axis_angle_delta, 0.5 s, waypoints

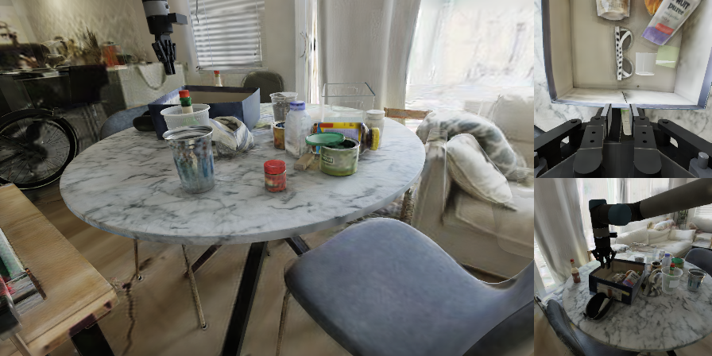R 656 232 212, 0 -2 -100, -84 -54 1, 22. Camera 100 -651 264, 68 58 -45, 62 -78 -6

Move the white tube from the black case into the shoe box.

position: -5.5 8.2 -9.9; rotation: -0.62 0.57 0.54 11.3; gripper: 2.2
